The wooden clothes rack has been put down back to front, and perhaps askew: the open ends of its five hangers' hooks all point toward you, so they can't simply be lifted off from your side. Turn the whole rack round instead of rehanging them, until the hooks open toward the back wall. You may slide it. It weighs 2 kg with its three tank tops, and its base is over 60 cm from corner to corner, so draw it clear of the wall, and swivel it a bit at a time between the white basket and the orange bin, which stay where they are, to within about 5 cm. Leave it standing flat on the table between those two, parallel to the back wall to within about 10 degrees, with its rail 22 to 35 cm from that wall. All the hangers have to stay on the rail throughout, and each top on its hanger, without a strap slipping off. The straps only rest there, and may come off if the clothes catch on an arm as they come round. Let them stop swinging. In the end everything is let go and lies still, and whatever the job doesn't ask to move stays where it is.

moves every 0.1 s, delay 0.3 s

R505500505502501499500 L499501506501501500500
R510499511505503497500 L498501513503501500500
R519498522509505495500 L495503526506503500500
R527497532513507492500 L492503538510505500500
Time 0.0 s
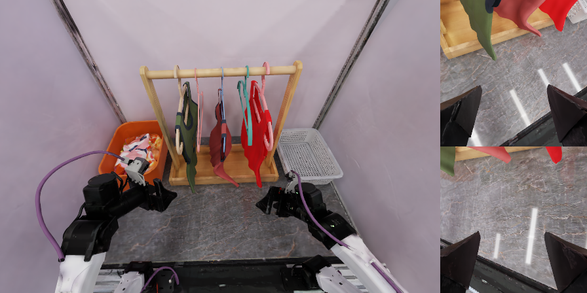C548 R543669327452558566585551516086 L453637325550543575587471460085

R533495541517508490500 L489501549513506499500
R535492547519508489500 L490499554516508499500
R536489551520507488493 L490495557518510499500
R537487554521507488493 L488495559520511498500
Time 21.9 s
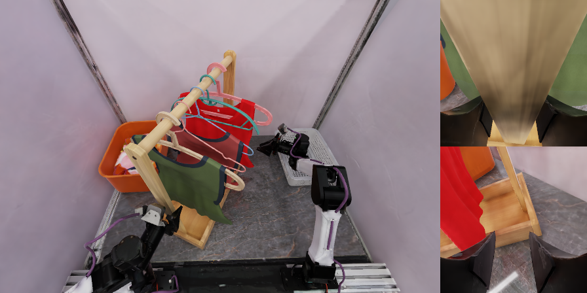C548 R550675407414503550549531582044 L461652319533504594594501466046

R509476468515513491506 L551492485505508497500
R507471479516510492500 L546492486504509497500
R507468481516510491506 L546491485504509497500
R507473478514510490506 L546490484504509497500
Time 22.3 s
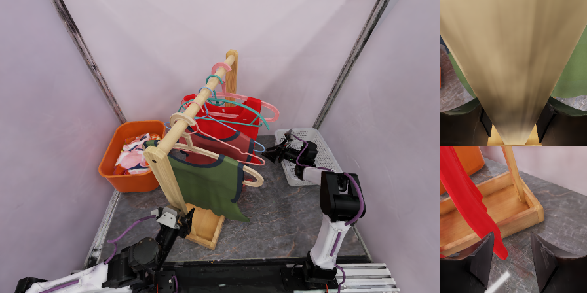C548 R556674397420505560559526576048 L472653317534503594594501466045

R507480468511512490505 L553489481504510497500
R504479477511509491500 L548489482503511497500
R505478478510509490506 L548489481503511497500
R505482476507509490506 L549489480503511498500
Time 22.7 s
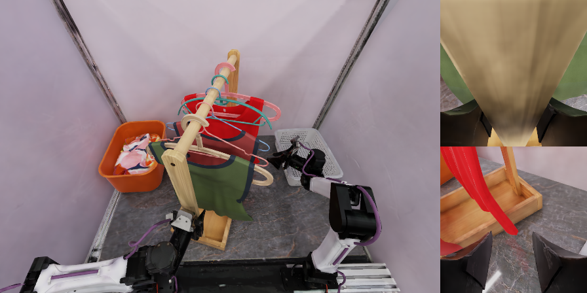C548 R561672387428508569569520569053 L481653316532502595595501468045

R507487465504511490505 L555491478503510499500
R504485475505508491500 L549489479503511498500
R504483476505509491506 L546489479503512497500
R505486475504510491506 L543491480503512499500
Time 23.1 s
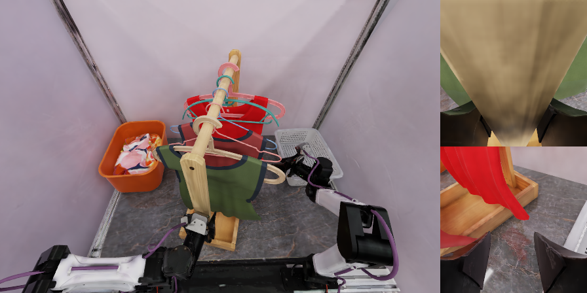C548 R565670377437512577578514561057 L491653314531502595595502469045

R506490465501511491505 L546490479503511499500
R504486475503508492500 L542489480502512499500
R503484475503508492506 L535490481502513499500
R503490473501509492506 L528490482502513499500
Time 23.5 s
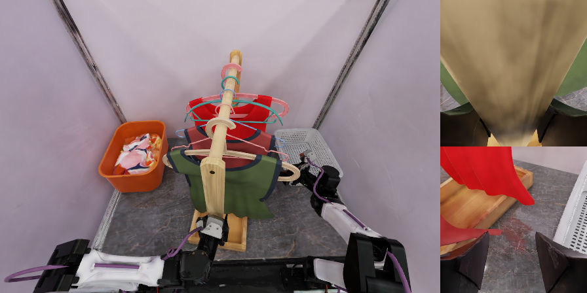C548 R568668366446517583584510553061 L501654312529501596596501471045

R502492463499511492505 L528490482502512500500
R500489473502508493500 L528490482502512500500
R496490473502506494506 L522489483502513500533
R492495471500505494506 L515489484502513499533
